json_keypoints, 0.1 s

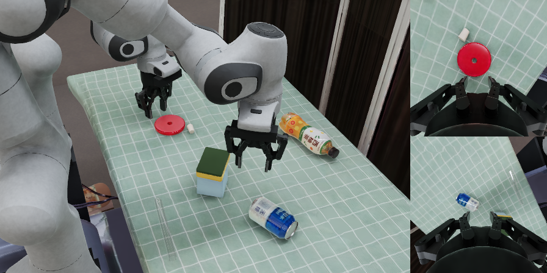R 447 -200 198, 0 0 -100, -84 54 0, 52. L 342 280 45, -1 -5 -100, -88 -47 3, 52. Camera 77 -880 901, 27 73 -63, 94 -35 0
{"right": {"points": [446.6, -200.3, 318.0, 477.1, -219.4, 198.0, 416.3, -180.5, 198.0]}, "left": {"points": [343.3, 286.1, 165.3, 310.6, 263.6, 46.5, 374.2, 297.2, 44.4]}}

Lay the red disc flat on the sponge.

{"right": {"points": [431.7, -129.7, 312.4, 454.5, -132.9, 192.0, 408.5, -112.4, 193.3]}, "left": {"points": [362.1, 317.8, 170.4, 337.4, 295.8, 52.3, 386.8, 305.5, 51.0]}}
